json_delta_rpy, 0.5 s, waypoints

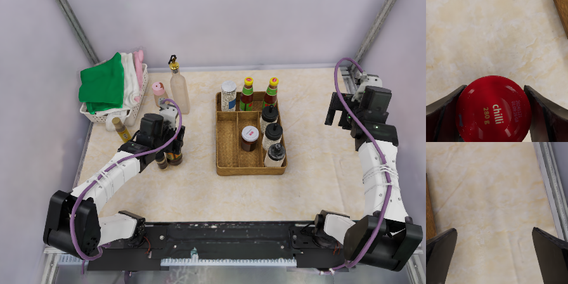R 328 -378 226, 79 -17 -59, -20 -98 0, 87. L 317 194 113, 71 -26 -65, -34 -94 0, 66. Camera -175 13 952, 50 4 -87, 1 -100 -4

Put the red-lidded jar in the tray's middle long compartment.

{"right": {"position": {"x": 0.1, "y": 0.0, "z": 0.0}, "grip": 1.00}, "left": {"position": {"x": 12.0, "y": -3.5, "z": 38.3}, "rotation": {"roll": -2.1, "pitch": -4.9, "yaw": 0.5}, "grip": 0.28}}
